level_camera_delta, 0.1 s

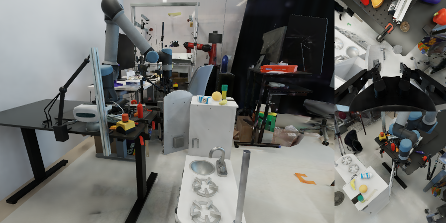R -3 270 1365, 0 100 0, -46 0 89, 58. Camera 974, 0 31 95, 100 0 0

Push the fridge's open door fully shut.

R499509500500501500501
